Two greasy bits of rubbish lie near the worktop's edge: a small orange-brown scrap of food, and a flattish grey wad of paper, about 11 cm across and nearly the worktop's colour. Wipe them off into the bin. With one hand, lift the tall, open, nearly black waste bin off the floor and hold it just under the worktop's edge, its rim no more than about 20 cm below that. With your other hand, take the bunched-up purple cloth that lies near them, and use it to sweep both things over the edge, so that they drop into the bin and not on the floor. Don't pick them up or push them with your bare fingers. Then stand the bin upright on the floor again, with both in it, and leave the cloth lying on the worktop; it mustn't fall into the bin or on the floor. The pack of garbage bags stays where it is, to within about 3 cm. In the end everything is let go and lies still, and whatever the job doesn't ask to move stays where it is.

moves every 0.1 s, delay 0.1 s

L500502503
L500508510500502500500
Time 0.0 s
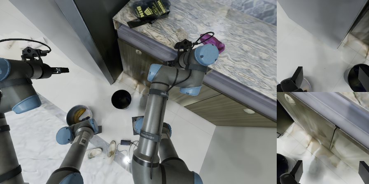C573 R563647342493589545599501512088 L389643326496588548600500509087

L501518522499504499500
L502530533499506499500
L505541542499507498500
L508552547499509498500
L512563550498510497500
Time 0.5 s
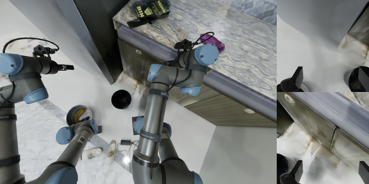C573 R563647342493589545599501512088 L390657341502588547600498500087

L516573549498512497500
L521583546498512497500
L527590539499513497500
L533597531498514497500
L537600520498515496500
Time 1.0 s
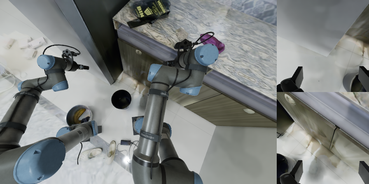C573 R563647342493589545599501512088 L401695361515589543598493481087

L540602509498515496500
L542600497499514496500
L544596486499514496500
L544591475498514496500
L543583467498514496500
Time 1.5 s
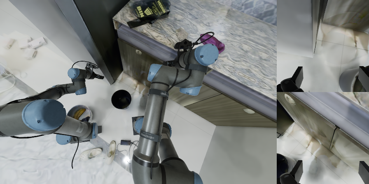C573 R563647342493589545599501512088 L422743358531588535589486457087

L541574460499513496500
L537564457499512496500
L533555455499510497500
L528545457499509498500
L524535460499508498500
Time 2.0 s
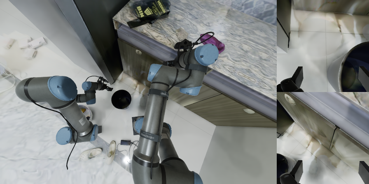C573 R563647342493589545599501512088 L437769338540587528580481443087

L519526467499507498500
L514518475500505498500
L508511484500503499500
L503505493
L501501498
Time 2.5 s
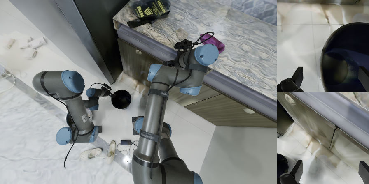C573 R563647342493589545599501512088 L442776330544586525576480438087

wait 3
R501498501
R506493505500497499500
R512485511500495499500
R520477518500491498500
R527472523500490498500
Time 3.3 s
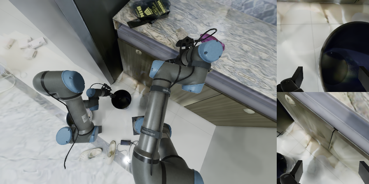C573 R566642345492589544599500517088 L442776330544586525576479438087

R535468526500487498500
R543467528501486498500
R550467529502485498500
R557469529503484498500
R562472527504484498500
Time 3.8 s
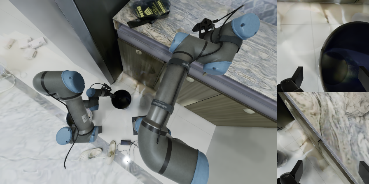C573 R586628358485589544592496539088 L442776330544586525576479438087

R566476523505484497500
R568481518506485497500
R569485513507485497500
R567490508507486497500
R562493503507488497500
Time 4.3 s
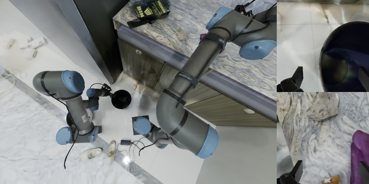C573 R617619366478585547580487559088 L442776330544586525576479438087

R554496500506490497500
R545498498506492498500
R534500498505494498500
R521501498503497499500
R509500499
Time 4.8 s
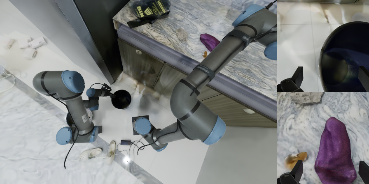C573 R636618365476582552572479567088 L442776330544586525576479438087

R503500499
hold
hold
hold
hold
R499503505499500501500 L501506502500500500465
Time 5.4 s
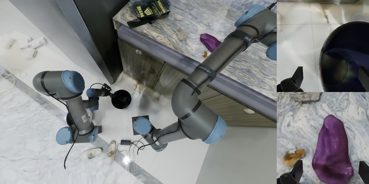C573 R637619365475582552572480567088 L442776330544586525576479438087

R497505509499501502500 L502511505500499500465
R496507512498502502500 L503516507500499500467
R496507511498502502500 L503515507500499500483
R496508512498501502500 L503515505
R496508512498501502500 L502515505
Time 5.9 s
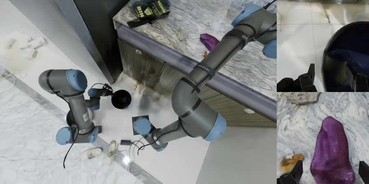C573 R635622370474583550574484566088 L443782332544586525576479439052

R496508512498502502500 L502516504
R497507512498502502500 L502516505
R497507512498502502500 L503516504
R496508513 L502517504
R496508512498502502500 L502517503
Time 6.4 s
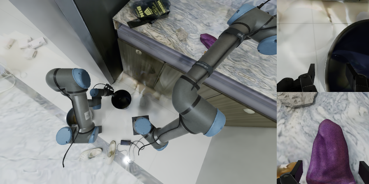C573 R634625375473583548576488564088 L444788334544586525576479439052

R496508512498501502500 L502517503
R497509512498502503500 L501510502
R496509512498502502500 L500505501
R496510511498502502500
R496510510498501502500
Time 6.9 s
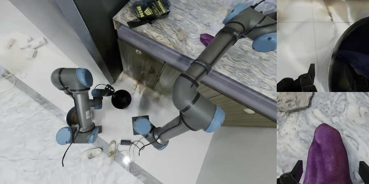C573 R632629380471584546578493562088 L445792335544586525576479439052

R497510508
R498509506
R498509505
R498507504500501500500
R497505504
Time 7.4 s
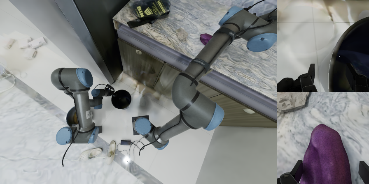C573 R631633383470584546578494562088 L445792335544586525577479439052

R497504503
R498503502
R498503501
R499503501
R498504501
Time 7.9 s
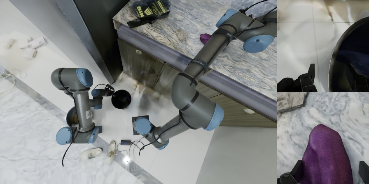C573 R631636384470584546579494561088 L445792335543586525577479439052

R499503501
R498503501
R499502500
R499502500
R499501500
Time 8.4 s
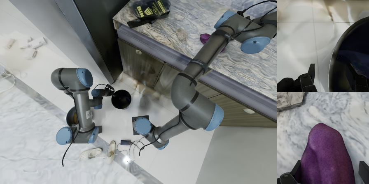C573 R631638384470584546579495561088 L445792335543586525577479439052

R499501500
R499501500
R499501500
R499501501
R498501501
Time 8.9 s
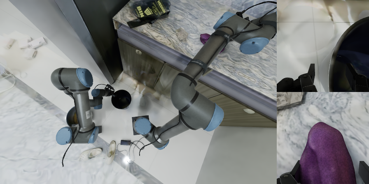C573 R631639385470584546579494561088 L445792335543586525577479439052

R498501500
R499502500
R499501500
R499501500
hold
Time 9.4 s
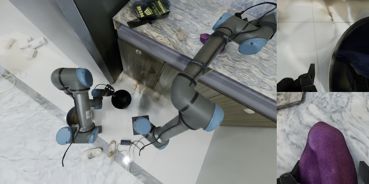C573 R630640385470584546579494561088 L445792335543586525577479439052

hold
R499498500
R499498500
hold
hold
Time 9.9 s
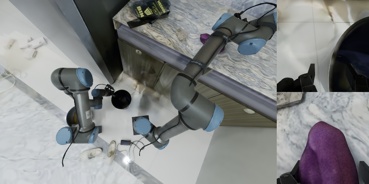C573 R630640385470584546579494561088 L445792335543586525577479439052

hold
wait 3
R500500500499500501460 L500500500500500500460
R500500500499500501460 L500500500500500500460
R501500500500500500460 L500500500500500500460
R501502501500500500460 L500500500500500500466
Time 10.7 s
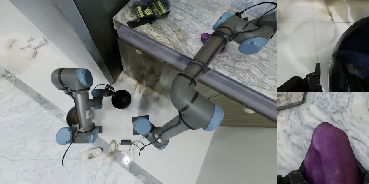C573 R630639385470584546579495561062 L445792335543586525577479439017

R500502500500500500460 L500500500500500500483
R500502500499500501460 L500500500500500500490
R500502500499500501460 L500500500500500500492
R500502500499500501460 L500500500500500500492
R500502500500500500460 L500500500500500500492
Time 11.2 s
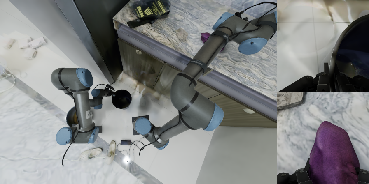C573 R630639385470584546579495561059 L445792335543586525577479439008

hold
hold
hold
hold
R502500501499504501490 L501494500
R504499503498507501490 L501488500
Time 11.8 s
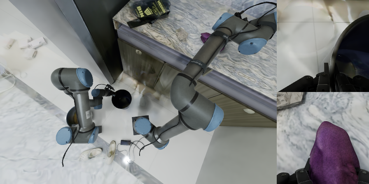C573 R630639385470584546579494561059 L445792335543586525577479439008

R506499505498510501490 L502483500
R505498505499509500490 L502484500
R505499505499510500490 L504485500
R504499504499510500490 L505485500
R505499504499511500490 L507484501
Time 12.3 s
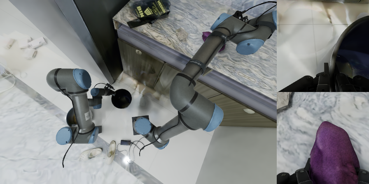C573 R632639387477585548588496548059 L446785335543586525577479439008

R504499503499509500490 L507485501
R504499503499509501490 L509486501
R504499504499509501490 L510487500
R505499504499510501490 L511487501
R504499504499509500490 L510488502
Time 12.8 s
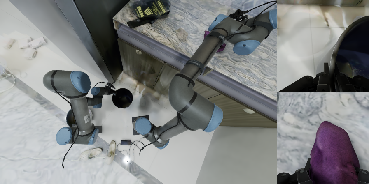C573 R635639389485585550595498532059 L450779335543587525577479439008

R504499503499509500490 L511489502
R504499503499510500490 L512488502
R504499503499511501490 L513488502
R503499503499510501490 L511488502
R503499503499509501490 L511489502
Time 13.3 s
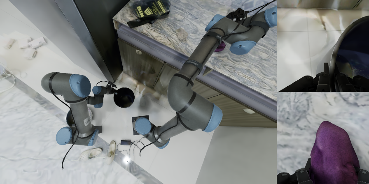C573 R637639390491586551598499519058 L455775336543587525577479439008

R504499503499509500490 L511488502
R504499503499510501490 L513487502
R503499502500509501490 L511488502
R503499502500509501490 L512489502
R504499502499510500490 L511489502
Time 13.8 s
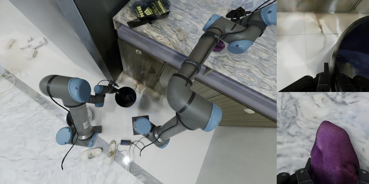C573 R638639392498586551600501503058 L460770337543587525577479439008

R504499503499511500490 L513487502
R503499502499510500490 L511488502
R503499502500509500490 L512488502
R503499501499509500490 L512488502
R503499501499510500490 L513487502
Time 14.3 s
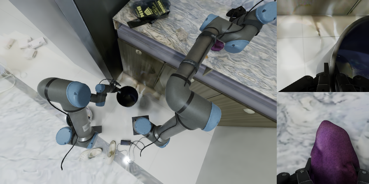C573 R640639393506587549599500487058 L465765337543587525577479439008

R503499501499509500490 L511489502
R503499501499510500490 L511489502
R503499501499510500490 L512488502
R503499501499510500490 L513487502
R503499501500509500490 L511488502
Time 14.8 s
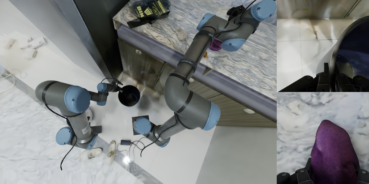C573 R641639393513588547596500473058 L470761338543587525577479439008

R502499501500508500490 L510489502
R501499501500508500490 L509490502
R501499500499507500490 L509491501
R502499500499506500490 L508492501
R502499500499505500490 L508492501
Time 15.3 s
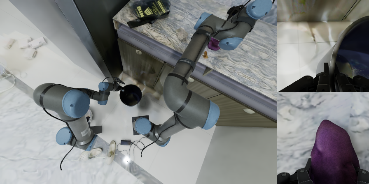C573 R642639394518588544592500462058 L473757338543587525577479439008

R502499500500505500490 L507492502
R501500501500504500490 L505494501
R501500500500504500490 L504494501
R500499500500503500490 L504495501
R500499500500503500490 L505494501
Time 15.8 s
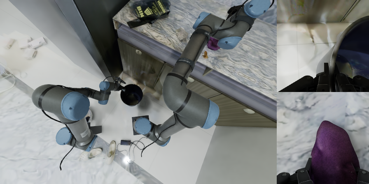C573 R643639394521588543590500455058 L476755338543587525577479439008

R500499500500503500490 L505495501
R500499500500503500490 L505495501
R500499499500503500490 L504495501
L503496501
R501499499499502500490 L503496501
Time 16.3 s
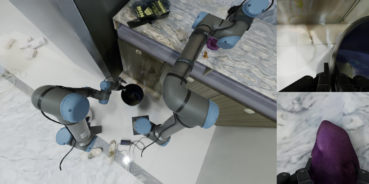C573 R643639394523588542588500452058 L477754338543587525577479439008

L503496501
R501499500500502501490 L503496501
R500500501500502501490 L503496501
L503496501
R501501500499502500490 L503496500
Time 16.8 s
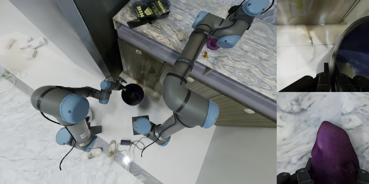C573 R643639394523588541587500450058 L478753339543587525577479439008

R501500500500502500490 L503496501
R501500500500503500490 L503496501
L503496501
R500500500500502500490 L503496500
L503497501
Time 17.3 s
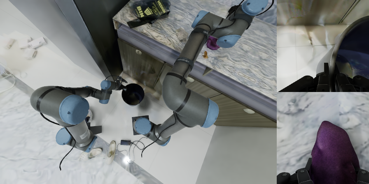C573 R643639394524588540585500448057 L479752339543587525577479439008

L502497501
L501498501
hold
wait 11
L503499502
L512495507
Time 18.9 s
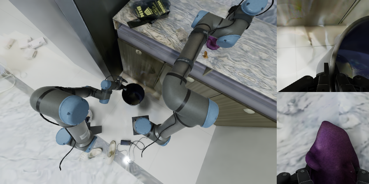C573 R643639394525588540585500447057 L480751339543586525577479439008

L525490515499501500492
L539485521
L552478525498501500492
L564470524498501500492
L574462522
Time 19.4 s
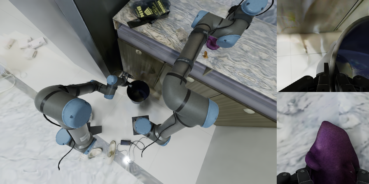C573 R643639394525588540585500447057 L498742348544587523576478438008

L582455516498502500492
L588447508498502500492
L589441499497502500492
L588437489
L584435480498501500492
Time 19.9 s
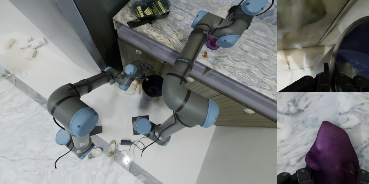C573 R643639394525588540585500447057 L538717351545587519574476437008

L577436472498501500492
L567439468
L556445467498501500492
L544455469
L532465475
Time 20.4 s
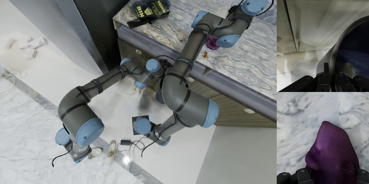C573 R643639394525588540585500447057 L567690336546588516573473437008

L519480484
L508492494
hold
hold
hold
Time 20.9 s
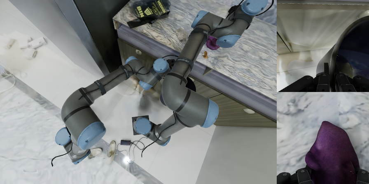C573 R643639394525588540585500447057 L572685332545588516573474437008

hold
hold
hold
hold
hold
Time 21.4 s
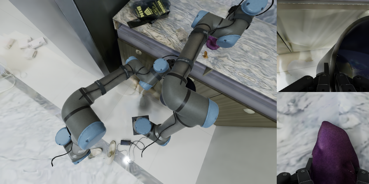C573 R643639394525588540585500447057 L572685332545588516573474437008

hold
hold
hold
hold
hold
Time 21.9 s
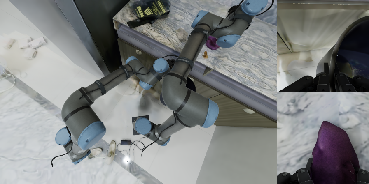C573 R643639394525588540585500447057 L572685332545588516573474437008

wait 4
R497500495 L504499502
R494500490 L507497504
R491500486 L510496506
R492500488 L509497504
R492500488 L510497504
R493500488 L510497504
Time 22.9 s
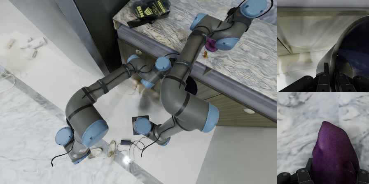C573 R640639389525588540585500447057 L576684335545588516573474437008

R492500486 L511497505
R493500488 L509498505
R492501488 L509497504
R492501487 L510497505
R491501486 L511496505
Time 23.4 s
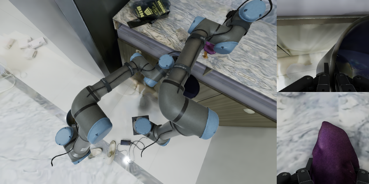C573 R636639382525588540585500447057 L580682338545588516573474437008

R493500488 L510497505
R493500488 L505498502
R493500487 L502500500
R491500486
R493500488
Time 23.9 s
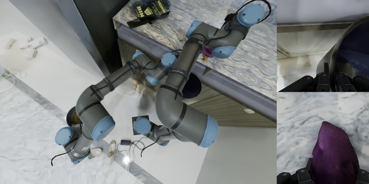C573 R633639377525588540585500447057 L582682339545588516573474437008

R492500488
R493501487
R491501486
R493501488
R493500488
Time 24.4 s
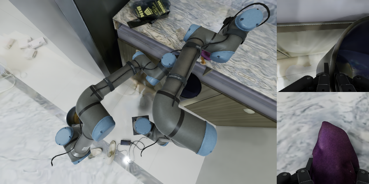C573 R629639371525588540585500447057 L582682338545588516573474437008

R493500488
R491500486
R492500488
R492501488
R493501488
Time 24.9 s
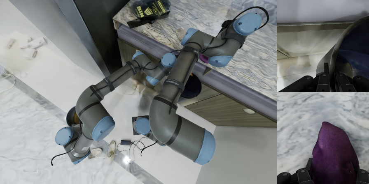C573 R626639366525588540585500447057 L582682338545588516573474437008

R492501486
R493500488
R497500499
R500500510
R503501517500499499490
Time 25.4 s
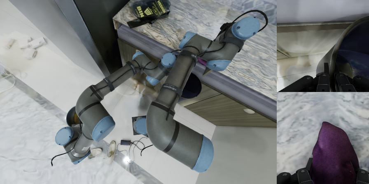C573 R623638363525588540585500447057 L582682338545588516573474437008

R502501516
R503501516501498499490
R502500516
R502501517
R501501517500499500490
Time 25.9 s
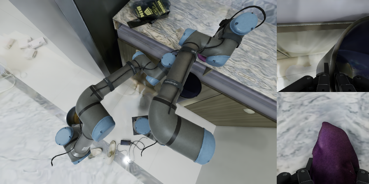C573 R624638370525587542586500449057 L582682338545588516573474437008

R501501516
R501501516501499500490
R501501517
R501501516
R500501517 L496500502
